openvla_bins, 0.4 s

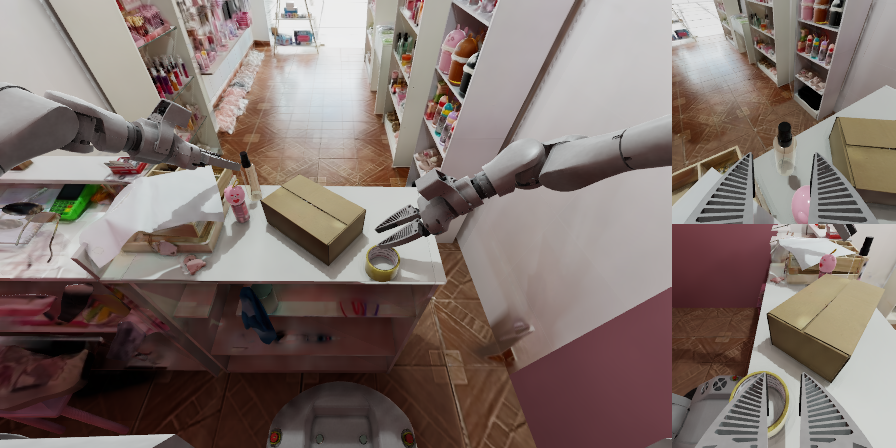R 119 32 692, -75 45 49, 0 -74 67, 42. L -309 -174 758, 40 -1 92, 84 40 -36, 75. Base. Head 0 48. Camera 624, 0 -67 -74

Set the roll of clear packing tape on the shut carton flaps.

127 138 140 127 128 128 90 128 128 128 128 128 128 161 128 128 128 128 128
